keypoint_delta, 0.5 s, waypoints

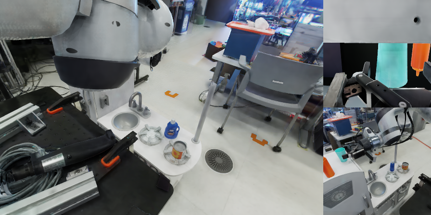R -249 243 849, -75 0 66, -66 0 -75, 85. Camera 675, 6 61 79, 99 -10 0

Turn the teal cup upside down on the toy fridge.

R505519506495501496502500502
